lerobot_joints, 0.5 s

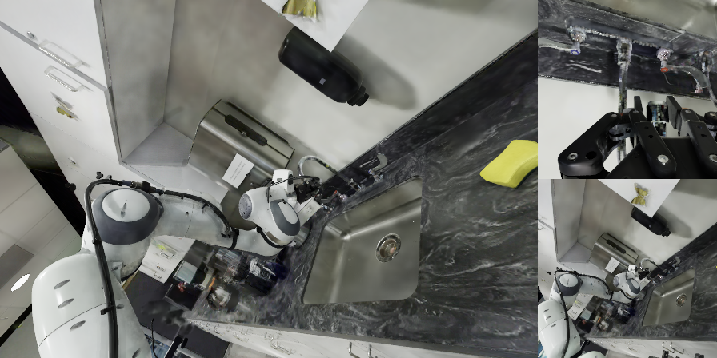R joints 24 34 -5 -120 3 204 -2, 716 234 193, 75 21 -62, -29 96 -3, 33. Camera 125 -447 484, 60 79 -13, 36 -41 -84
{"j1.pos": 23.9, "j2.pos": 33.7, "j3.pos": -5.2, "j4.pos": -119.6, "j5.pos": 3.1, "j6.pos": 204.0, "j7.pos": -1.6, "grip.pos": 38}

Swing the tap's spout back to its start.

{"j1.pos": 23.7, "j2.pos": 33.2, "j3.pos": -4.8, "j4.pos": -119.3, "j5.pos": 3.0, "j6.pos": 202.2, "j7.pos": -0.2, "grip.pos": 25}
